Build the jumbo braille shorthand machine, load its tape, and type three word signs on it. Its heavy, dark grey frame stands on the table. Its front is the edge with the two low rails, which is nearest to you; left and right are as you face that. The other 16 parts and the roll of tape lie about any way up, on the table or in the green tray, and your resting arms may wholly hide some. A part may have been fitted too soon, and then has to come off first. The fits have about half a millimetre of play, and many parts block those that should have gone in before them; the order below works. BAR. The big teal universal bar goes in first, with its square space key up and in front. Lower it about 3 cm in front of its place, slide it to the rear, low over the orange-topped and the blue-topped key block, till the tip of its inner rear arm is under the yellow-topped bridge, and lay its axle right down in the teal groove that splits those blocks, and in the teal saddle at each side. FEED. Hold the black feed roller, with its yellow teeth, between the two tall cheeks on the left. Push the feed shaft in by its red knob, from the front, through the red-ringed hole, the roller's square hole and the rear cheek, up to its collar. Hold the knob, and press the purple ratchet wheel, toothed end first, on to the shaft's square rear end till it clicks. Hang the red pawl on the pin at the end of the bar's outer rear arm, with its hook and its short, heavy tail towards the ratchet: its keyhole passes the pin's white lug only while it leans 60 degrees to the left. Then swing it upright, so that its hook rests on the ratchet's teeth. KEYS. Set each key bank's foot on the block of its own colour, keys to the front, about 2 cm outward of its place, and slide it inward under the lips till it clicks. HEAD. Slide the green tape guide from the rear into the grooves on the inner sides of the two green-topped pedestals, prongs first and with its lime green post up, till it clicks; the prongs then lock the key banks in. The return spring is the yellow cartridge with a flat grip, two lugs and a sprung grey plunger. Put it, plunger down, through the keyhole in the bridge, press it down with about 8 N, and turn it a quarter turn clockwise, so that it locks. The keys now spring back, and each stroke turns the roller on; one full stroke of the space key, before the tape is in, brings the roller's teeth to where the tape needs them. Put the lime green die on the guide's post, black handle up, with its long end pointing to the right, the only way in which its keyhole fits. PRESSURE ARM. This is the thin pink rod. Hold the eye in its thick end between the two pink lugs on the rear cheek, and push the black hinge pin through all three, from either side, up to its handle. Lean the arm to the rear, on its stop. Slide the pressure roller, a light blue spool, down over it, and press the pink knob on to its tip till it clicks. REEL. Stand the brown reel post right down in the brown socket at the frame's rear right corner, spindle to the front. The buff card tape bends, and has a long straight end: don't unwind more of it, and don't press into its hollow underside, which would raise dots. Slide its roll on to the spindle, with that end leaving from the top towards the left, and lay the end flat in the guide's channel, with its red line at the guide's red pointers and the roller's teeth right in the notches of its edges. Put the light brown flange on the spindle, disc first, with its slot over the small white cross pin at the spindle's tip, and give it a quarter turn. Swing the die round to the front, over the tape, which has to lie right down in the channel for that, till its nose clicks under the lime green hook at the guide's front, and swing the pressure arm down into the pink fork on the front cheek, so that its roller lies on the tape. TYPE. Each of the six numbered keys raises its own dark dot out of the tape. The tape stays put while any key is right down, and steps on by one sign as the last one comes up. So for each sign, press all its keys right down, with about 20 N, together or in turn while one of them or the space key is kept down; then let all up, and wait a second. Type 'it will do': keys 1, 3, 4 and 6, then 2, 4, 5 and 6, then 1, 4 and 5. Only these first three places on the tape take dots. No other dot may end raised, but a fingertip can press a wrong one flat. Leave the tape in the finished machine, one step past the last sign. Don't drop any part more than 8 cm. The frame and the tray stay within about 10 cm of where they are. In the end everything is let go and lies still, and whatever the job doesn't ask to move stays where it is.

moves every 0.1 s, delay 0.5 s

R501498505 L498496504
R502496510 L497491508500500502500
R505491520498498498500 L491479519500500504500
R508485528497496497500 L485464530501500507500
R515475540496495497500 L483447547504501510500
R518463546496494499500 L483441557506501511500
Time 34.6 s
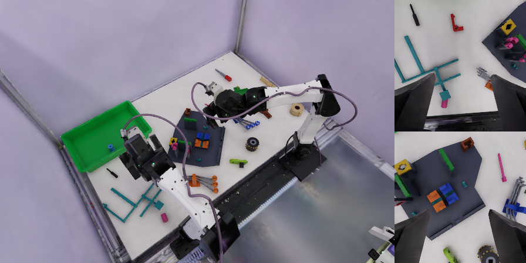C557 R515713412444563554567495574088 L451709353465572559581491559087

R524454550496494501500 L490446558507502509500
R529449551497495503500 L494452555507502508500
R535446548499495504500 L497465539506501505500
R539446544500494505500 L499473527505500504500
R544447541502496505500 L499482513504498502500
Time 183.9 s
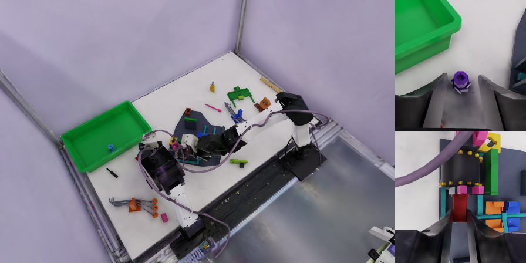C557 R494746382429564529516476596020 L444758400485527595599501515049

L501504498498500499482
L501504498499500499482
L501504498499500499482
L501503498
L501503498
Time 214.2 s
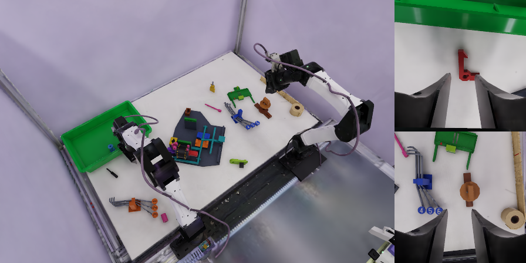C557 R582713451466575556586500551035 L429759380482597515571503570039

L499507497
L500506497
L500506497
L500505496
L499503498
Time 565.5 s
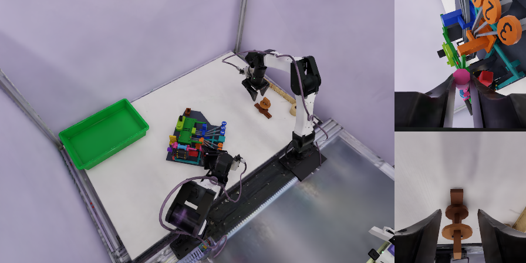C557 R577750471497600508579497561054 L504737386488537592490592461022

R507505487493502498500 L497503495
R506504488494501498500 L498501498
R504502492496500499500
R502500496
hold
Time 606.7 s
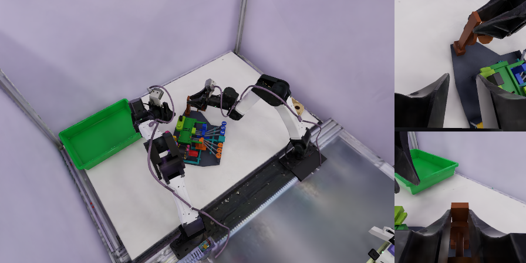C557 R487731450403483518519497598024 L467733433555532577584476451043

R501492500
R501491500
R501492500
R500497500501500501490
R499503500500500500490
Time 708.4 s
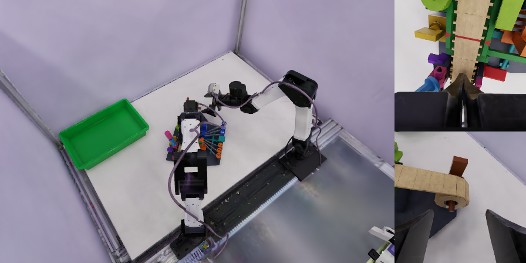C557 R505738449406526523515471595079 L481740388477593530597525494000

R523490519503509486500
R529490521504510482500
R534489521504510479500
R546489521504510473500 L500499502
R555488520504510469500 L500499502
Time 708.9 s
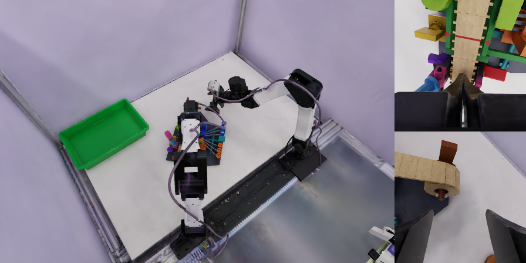C557 R509738453411537527515469594079 L481740388477593530597525494000

R562486517504508465496 L500499502
R566486512504507463500 L500499502
R566487506502503461495 L500499502
R567488503501500459500 L500499502
R562488500500496458500 L500499502
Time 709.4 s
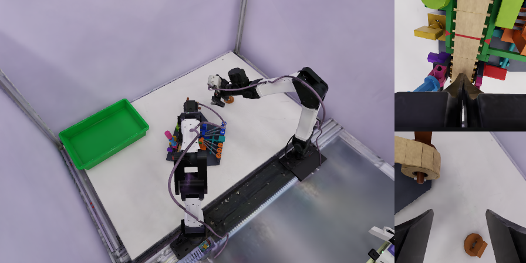C557 R517734460422552534514462591079 L481740387477593529597525494000

R557490499500493457500 L500499502
R547500498498487454500 L500499502
R541510498497482451500 L500499502
R527523500495473447494 L500499502
R516529502494466445494 L500499502
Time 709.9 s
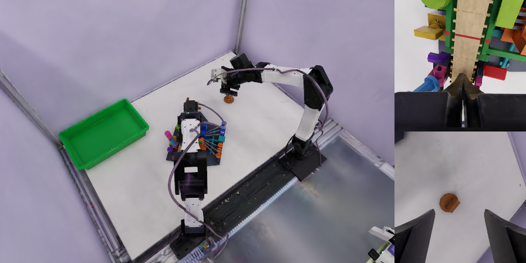C557 R534726468446574539501454589074 L481740387477593529597525494000

R500537502493464450500
R492543500492466455500
R496543497492471462500
R500538497493476467500
R510528497495484475500
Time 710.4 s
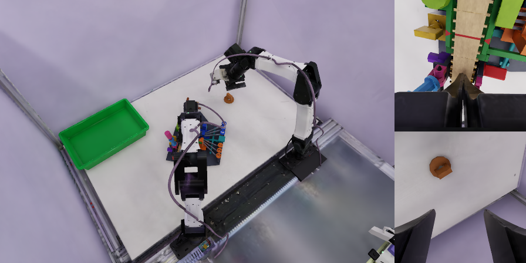C557 R542724472475591532463460584071 L481740387477593529597525494000

R516520498498490481500
R519514497500494486500
R519511498501497489500
R518509497501499490500
R515503499502500492500
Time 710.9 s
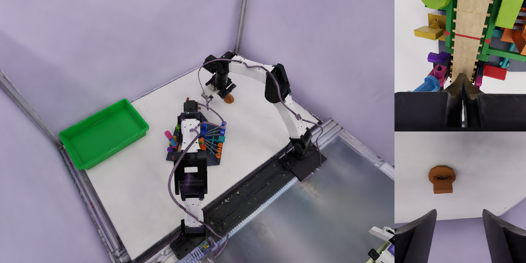C557 R533742476503598520425489565069 L481740387477593529597525494000

R514498499502500492500
R515498499502501492500
R516498498502501492500
R516498498502501492500
R515499497501501492500
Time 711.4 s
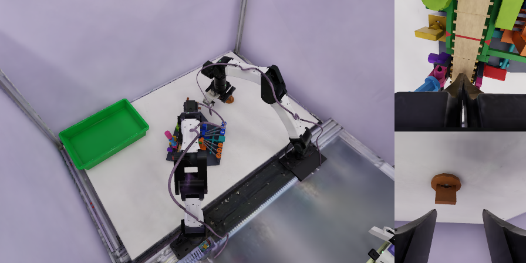C557 R534748475509598518419497559069 L481740388477593530597525494000

R512497497501501494500
R508496497500501496500
R504497498
R502498498
R499498499
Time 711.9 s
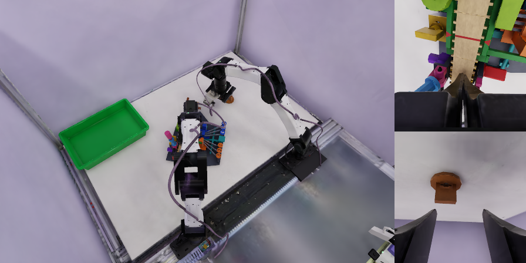C557 R535748476511597520419498559069 L481740388477593530597525494000

R498498500
R497498500
R497498500
R497498501
R497498501
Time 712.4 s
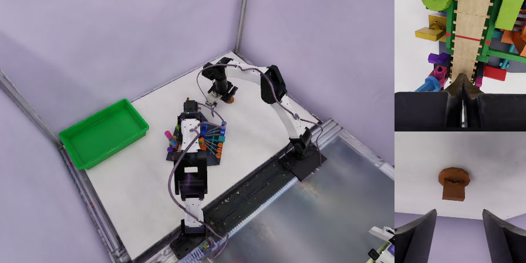C557 R538748475517597520419502559069 L481740388477593530597525494000

R497498501
R497498500
R497499500
R497499500
R498499500
R501503499500505501500
R505507497499510501500
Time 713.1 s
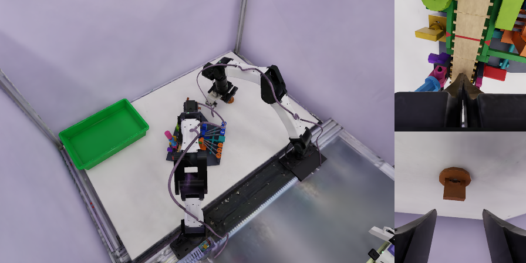C557 R539748475517597520420502559069 L481740388477593530597525495000

R507512497499515501500
R509516497498519501500
R510521499498515500500
R511529500497511499500
R511534501497506497500
R511538502497504497500
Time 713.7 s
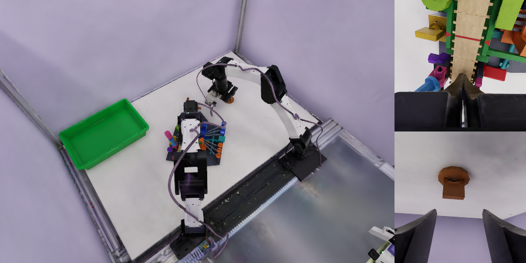C557 R538747475517597520421501561069 L481740388477593530597525495000

R509536502497502497500
R507534501497502497500
R506528501497501497500
R505525500497501497500
R506522498497501497500
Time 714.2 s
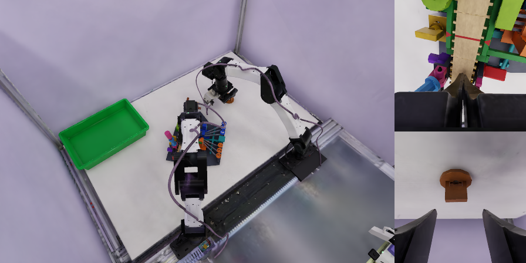C557 R539749475516597519431497572069 L481740388477593530597525495000

R506521498497501497500
R506521498497501497500
R507521498497501497500
R506519497497501497500
R504513498498500498500
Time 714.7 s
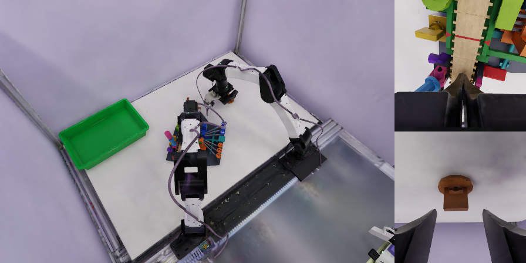C557 R540753476516597518432497573069 L481740388477593530597525495000

R501505500
hold
R500497501
R500497500
R500497500
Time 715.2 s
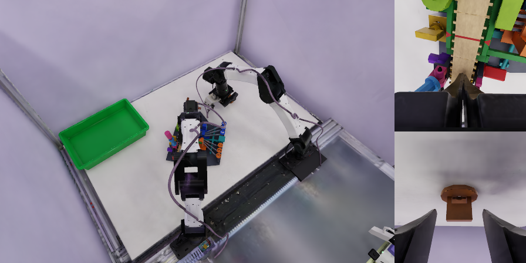C557 R541757476518597516432500573069 L481740388477593530597525495000

R500496500
R500496500
R500496500
R500496500
R500496500
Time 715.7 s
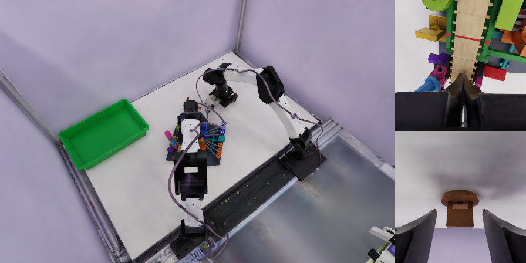C557 R542759476519597516432501574069 L481740388477593530597525495000

R500497500
R500496501
R500494501
R500495501
R500495500
R500496500
R500496500
R500496500
R500496500
R500496500
R500496500
R500496500
R500497500
R500497500
R500498500
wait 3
R500501500500500500460
R500501500500500500460
R500501500500500500460
R499501500500500500465
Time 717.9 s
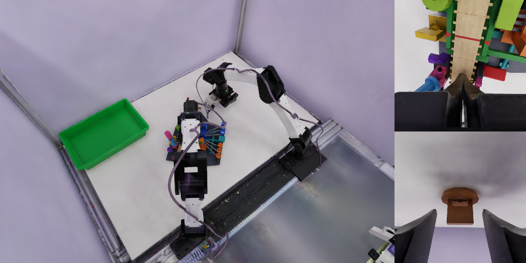C557 R542758476519597516432501573069 L481740388477593530597525495000

R500501500500500500465
R500501500500500500465
R499495499
R498489497
R498478498
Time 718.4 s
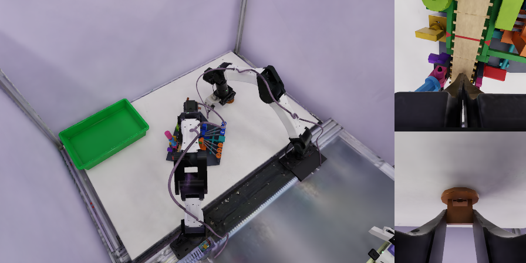C557 R542758476519597516432501573036 L481740388477593530597525495000

R498468500
R495462501501501503490
R495464500502503504490
R494471496502506508490
R492476495502509511490
R488481494503512514490
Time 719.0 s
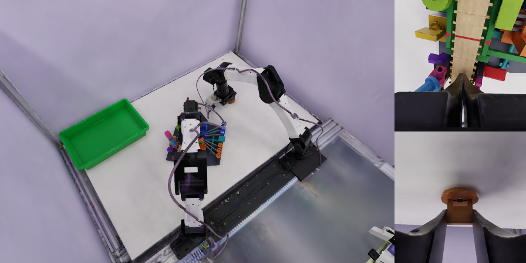C557 R542757475520597515432503573036 L481740388477593530597525495000

R487486494503513516490
R484492494503514518490
R481494494503515520490
R476493495503517523490
R473492496503518526490
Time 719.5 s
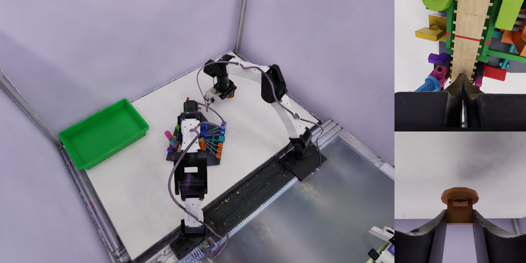C557 R540746475514598516435497576036 L481740388477593530597525495000

R470490495503519529490
R468489494502519531490
R465487494501519533490
R463485494500519535490
R461484492499519537490
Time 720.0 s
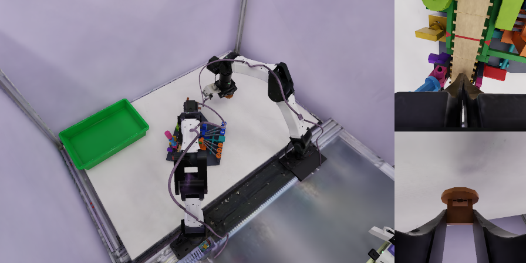C557 R538743471500599516448486584036 L481740388477593530597525495000

R461483490498518538490
R461481489496517539490
R461479489496515539490
R461478487495513540490
R462478486494512539490
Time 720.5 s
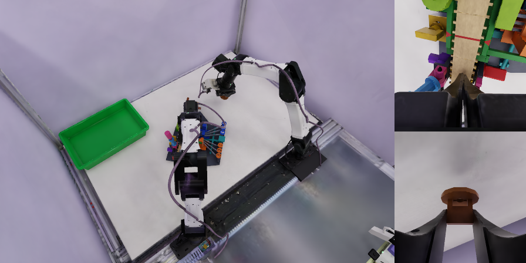C557 R533740466475595518472475593036 L481740388477593530597525495000

R464479485493509539490
R465479485493508538490
R468483484493505536490
R471486485494504534490
R474494487495503531490
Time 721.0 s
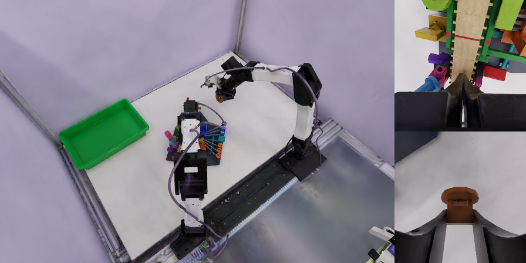C557 R529737459450584520497475597036 L481740388477593530597525495000

R477502488496502529490
R476505490498501525490
R475504492499500523490
R467497499501499520490
R461496502502499517490
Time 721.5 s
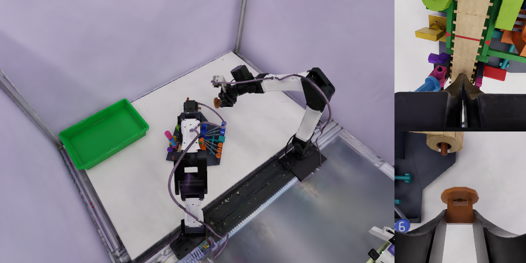C557 R526738449426565518515490598036 L481740388477593530597525495000

R460498503501498513490
R463497503501498510490
R466492506502499509490
R466487508503499509490
R468486508504500509490
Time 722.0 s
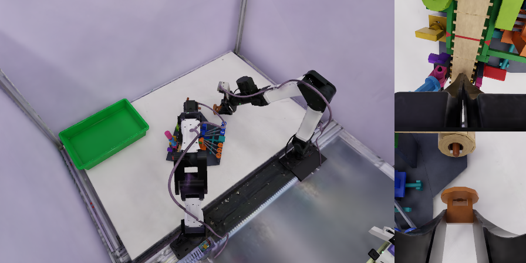C557 R524744445416552517519498598036 L481740388477593530597525495000

R470490507503500508490
R476492507503500507490
R479492507503501507490
R481490508503501507490
R481489508503501507490
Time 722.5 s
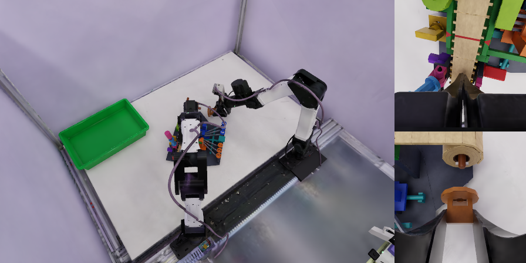C557 R517747444414549515518500598036 L481740388477593530597525495000

R482490507503501507490
R482490507503501507490
R484491506503500506490
R488492505502500505490
R493492504502500504490
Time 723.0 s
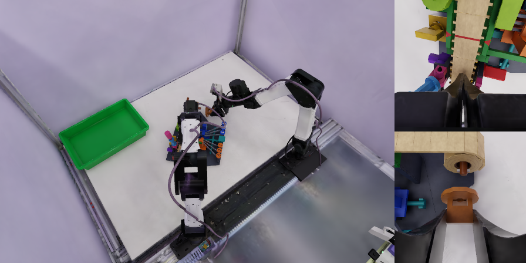C557 R515747444414549515517500598036 L481740388477593530597525495000

R496494503502500503490
R499498501
hold
R502502499
R502503498
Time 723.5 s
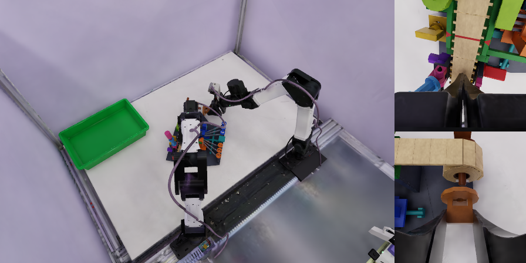C557 R511746446412545516518500598036 L481740388477593530597525495000

R502503498
R502503498
R502503498
R502503498
R502503498
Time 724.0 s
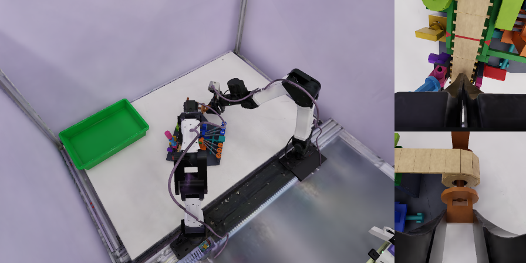C557 R510744446411542517518499598036 L481740388477593530597525495000

R502503498
R500502499
R497501500
R496502500
R494502501
R494501503
R493499504
R494498504
R494498504
R495500503
R495500504
R495500504
R495499504
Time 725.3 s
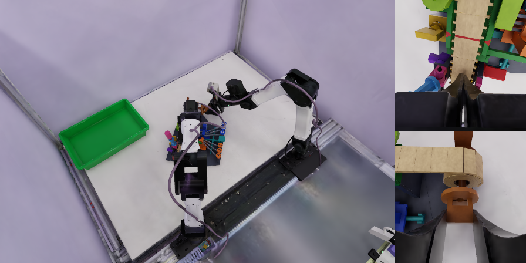C557 R509745446411543516517499599036 L481740388477593530597525495000

R495498504
R494496504501501503490
R494495504501501504490
R493494504502501504490
R494495504501501505490
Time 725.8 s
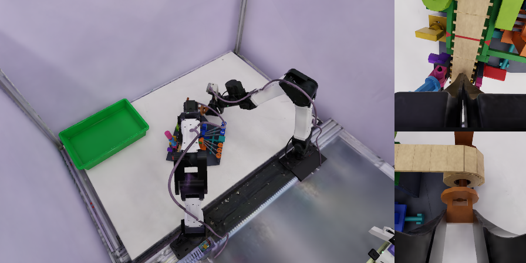C557 R509747446412544516517499599036 L481740388477593530597525495000

R495496503501501504490
R496496504501501505490
R496498506501501505490
R496498505501501505490
R496497506502501505490
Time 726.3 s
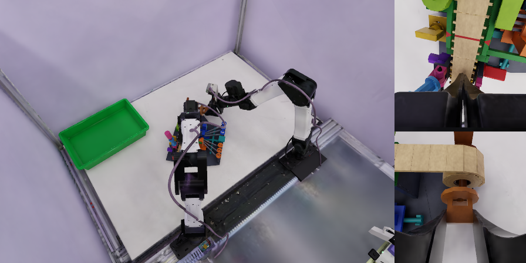C557 R508747446411543516517499599036 L481740388477593530597525495000

R495497506502501506490
R495497506502501506490
R495497506502501506490
R494496506502501506490
R494496506503501507490
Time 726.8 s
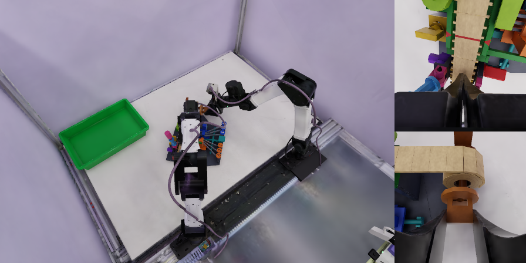C557 R508747446410541516518500598036 L481740388477593530597525495000

R494496506503501507490
R493496506503501507490
R493495506503501507490
R493495506503501507490
R494495506503501507490
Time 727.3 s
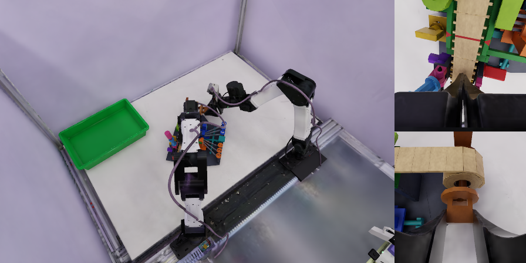C557 R508747446409539516518500598036 L481740388477593530597525495000

R494494506503500506490
R494494506502500505490
R495494505502500504490
R495494505502501504490
R495494505502501504490
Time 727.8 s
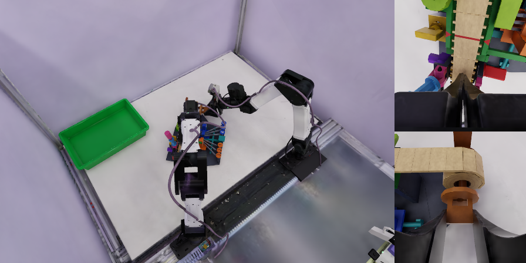C557 R507747446408534517518500598036 L481740388477593530597525495000

R495494505502501504490
R495494505502501504490
R495494505502501504490
R495494505502501503490
R495494505502501503490
R495494505502501503490
R495494505502501503490
R495494505502501503490
R501496503501500501490
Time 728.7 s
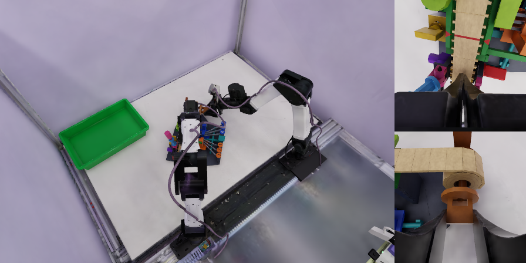C557 R507748446407533517518500598036 L481740388477593530597525495000

R506498501501500499490
R507496502
R508495503501500498490
R508493503502500497490
R509491504502500497490
R507489504502500498490
R506488505
R505489505
R504490505
R504489505
R503488505
R503489505
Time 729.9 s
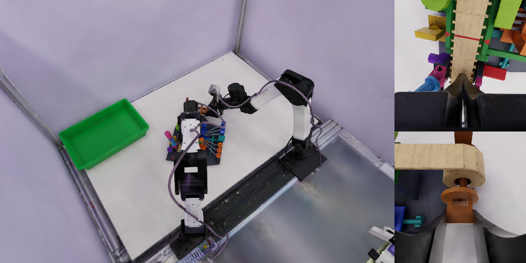C557 R508748446408536516517500598036 L481740388477593530597525495000

R501492503
R500497501
hold
hold
hold
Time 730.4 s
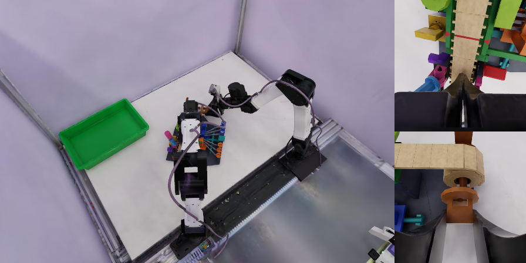C557 R508748446408536516517499599036 L481740388477593530597525495000

hold
hold
R499500500
R499501501500501500490
R497501499500500501490
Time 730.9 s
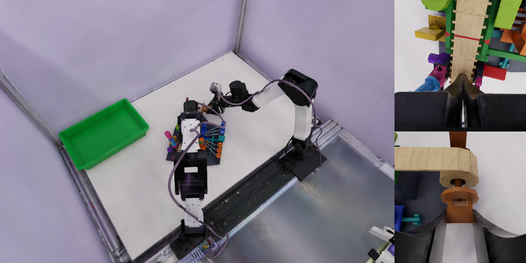C557 R509746447408536518518498598036 L481740388477593530597525494000

R495500498
R494500498500499502490
R493500498
R493500498
R493500498
R494501497
R494502497
R495502497
R497503499
R499502500
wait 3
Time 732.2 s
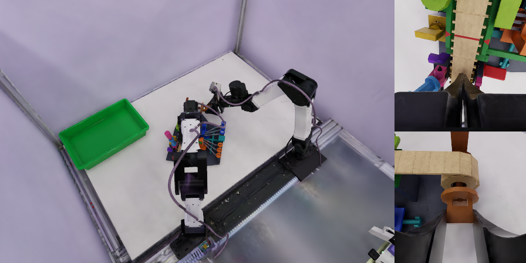C557 R508745447408534517517498598036 L481740388477593530597525494000

hold
hold
hold
R500501500
R500501502
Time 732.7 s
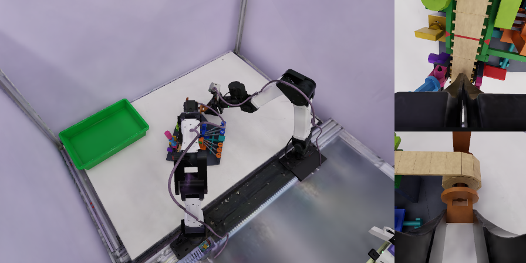C557 R508745447407534517517498598036 L481740388477593530597525494000

R501501504
R500501504
R501502504
R500502503
R499502501500500500490
R499502501
R499502501501501501490
hold
R498500501501501502490
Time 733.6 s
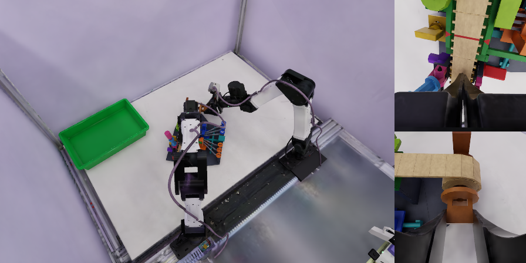C557 R507745447407533516517498599036 L481740388477593530597525494000

hold
R499501500500500502490
R499502500
R499501499500500502490
R499501499
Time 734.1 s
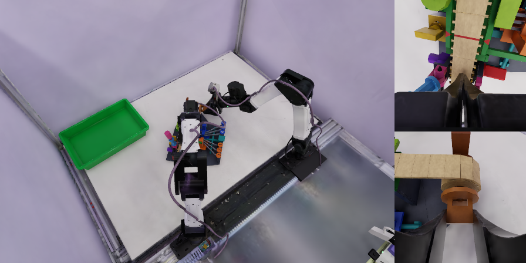C557 R506746447407533517517498599036 L481740388477593530597525494000

R499501499501500502490
hold
hold
R501501498
R501501498
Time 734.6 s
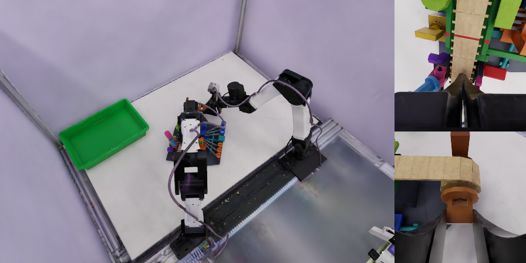C557 R506746448406531517517498599036 L481740388477593530597525494000

R501502498
R502502498
R502502499
R502503499
R502503499
